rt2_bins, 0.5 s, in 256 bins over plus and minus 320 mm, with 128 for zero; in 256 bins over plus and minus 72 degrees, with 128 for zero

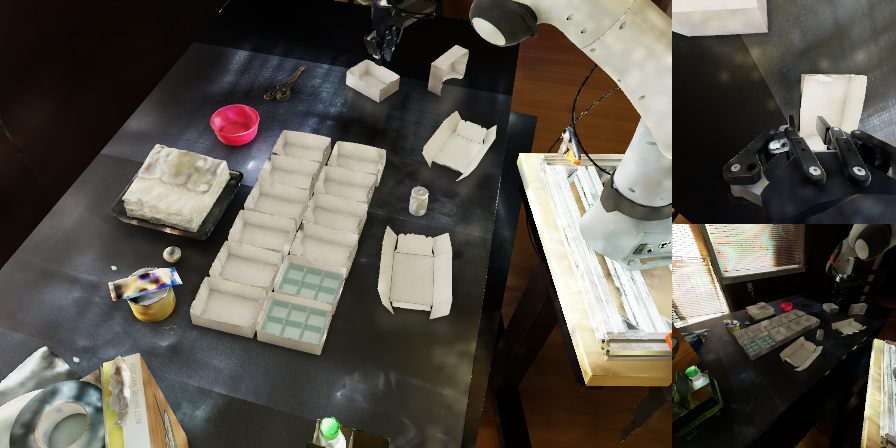R 434 -597 71, -3 1 -100, 71 71 -1, 34. Camera 580 717 916, -1 -65 -76, -100 1 0

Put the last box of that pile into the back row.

0 128 128 121 128 128 128 255
